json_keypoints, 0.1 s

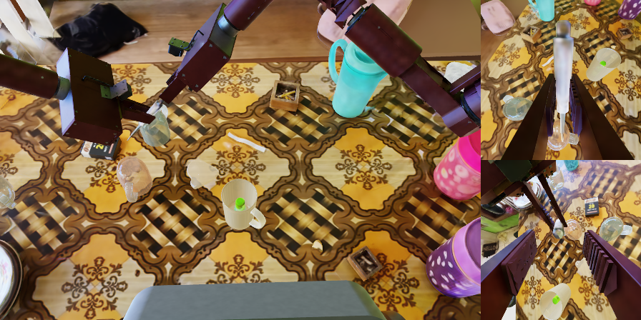R 491 121 340, -17 67 -72, 93 -13 -34, 42. L 473 178 285, 18 -68 -71, -97 -26 0, 11. Camera 23 8 898, 49 -2 -87, -3 -100 0
{"right": {"points": [511.2, 41.1, 427.1, 462.0, 125.3, 350.6, 519.8, 117.1, 329.6]}, "left": {"points": [451.7, 259.4, 370.6, 458.1, 173.9, 285.3, 488.1, 181.8, 285.1]}}

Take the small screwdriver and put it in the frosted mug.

{"right": {"points": [511.6, 41.0, 426.0, 462.0, 124.9, 349.5, 519.7, 117.0, 328.5]}, "left": {"points": [451.7, 259.4, 370.5, 460.9, 174.6, 285.2, 485.1, 181.1, 285.1]}}
